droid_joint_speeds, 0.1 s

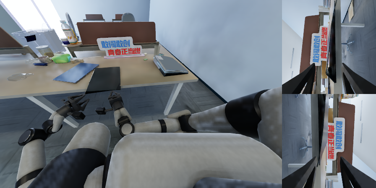R joints -22 -1 -93 -99 -75 70 -6, 408 235 23, 89 46 1, -1 0 100, 37. L joints 38 41 58 -107 -20 -68 -17, 380 399 20, 86 -52 -1, -3 -2 -100, 44. Torso joints 409. Base. Camera 64 62 383, 69 0 -72, 0 -100 0

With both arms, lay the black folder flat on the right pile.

[0.16, -0.09, 0.00, 0.12, -0.35, -0.02, -0.20, 0.58, -0.09, 0.03, 0.02, 0.17, -0.15, -0.18, 0.11, 0.50, 0.000, 0.000, 0.000, 0.00]
